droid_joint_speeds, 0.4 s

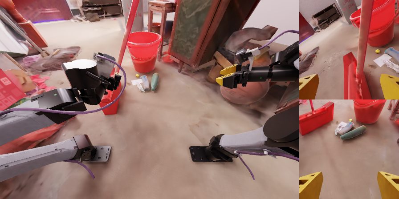R joints -35 79 82 -84 -61 -79, 274 -325 295, 56 68 -47, 77 -64 -1, 70. L joints -46 49 43 -6 -50 17, 283 203 309, 99 9 -14, 2 -90 -44, 79. Camera -77 9 549, 63 -1 -78, 0 -100 1

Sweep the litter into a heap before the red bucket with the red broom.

[0.00, 0.00, 0.00, 0.00, 0.00, 0.00, 0.25, 0.00, 0.00, -0.01, 0.01, 0.00, 0.00, 0.14]
